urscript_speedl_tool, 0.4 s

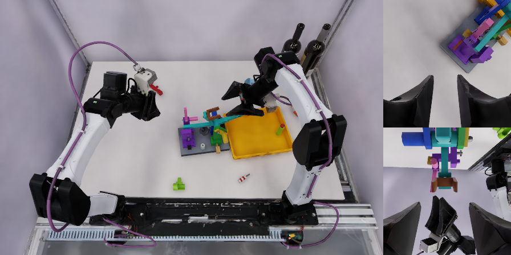R 108 727 491, -57 82 -8, 13 -1 -99, 64. L -151 738 486, 58 63 52, 76 -20 -61, 27. Camera 970, -2 87 49, 100 3 0

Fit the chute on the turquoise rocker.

speedl(in_tool([0.023, -0.023, -0.038, 0.05, 0.08, -0.18]), a=5) # right
rq_move(58) # right
speedl(in_tool([0.000, 0.000, 0.000, 0.00, 0.00, 0.00]), a=5) # left
rq_move(174) # left
